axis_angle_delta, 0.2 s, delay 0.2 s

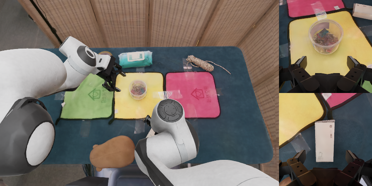R 338 -99 100, 0 0 -100, -47 -88 0, 85. L 573 100 83, -13 -63 -77, -98 20 0, 85. Camera 221 -30 829, 37 4 -93, 7 -100 -1

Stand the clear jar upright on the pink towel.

right position: 0.1 0.1 -0.3; rotation: 0.43 0.80 0.42 0.4
left position: 0.1 -0.1 -0.2; rotation: -1.00 -0.04 -0.08 0.5
